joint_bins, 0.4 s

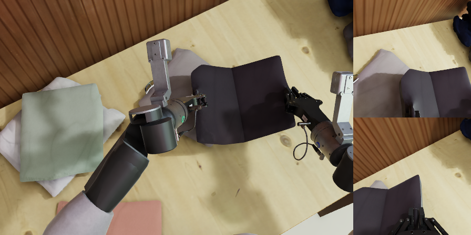R joints -47 16 30 -132 56 28 -12, 346 -397 140, 87 -14 -48, -32 -89 -33, 9. L joints -50 5 65 -85 -107 39 52, 441 -192 139, 31 -57 -76, -46 -79 40, 10. Camera 109 41 1092, 31 -17 -94, -48 -88 0

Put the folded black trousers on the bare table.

101 128 154 134 130 121 171 0 144 128 139 99 127 93 151 0
